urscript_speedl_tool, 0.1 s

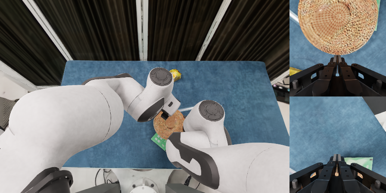R 183 772 145, 0 100 -2, -66 -2 -75, 1. L 47 759 260, 0 100 2, -64 2 -77, 1. Camera 843, -1 92 40, 100 1 0

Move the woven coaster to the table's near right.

speedl(in_tool([0.075, -0.069, 0.001, 0.01, 0.01, 0.04]), a=5) # right
rq_move(255) # right
speedl(in_tool([0.075, -0.081, -0.002, 0.00, 0.00, 0.07]), a=5) # left
rq_move(255) # left
